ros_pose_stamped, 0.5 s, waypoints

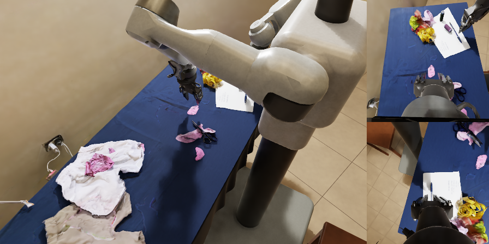R 219 -304 40, -2 -1 -100, 94 33 -2, 20. L 393 -79 70, -1 -26 -97, -100 3 0, 55. Camera -29 694 935, 34 -56 -75, -85 -52 0
right_pose: {position: {x: 0.2189, y: -0.3042, z: 0.0404}, orientation: {x: -0.578, y: -0.816, z: 0.011, w: 0.003}}
right_gripper: {position: 0.0204}
left_pose: {position: {x: 0.3930, y: -0.0795, z: 0.0700}, orientation: {x: 0.689, y: -0.713, z: 0.092, w: 0.093}}
left_gripper: {position: 0.0547}

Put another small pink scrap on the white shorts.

right_pose: {position: {x: 0.2251, y: -0.3029, z: 0.0842}, orientation: {x: -0.579, y: -0.815, z: 0.003, w: -0.002}}
right_gripper: {position: 0.0221}
left_pose: {position: {x: 0.3912, y: -0.0805, z: 0.0698}, orientation: {x: 0.689, y: -0.713, z: 0.092, w: 0.095}}
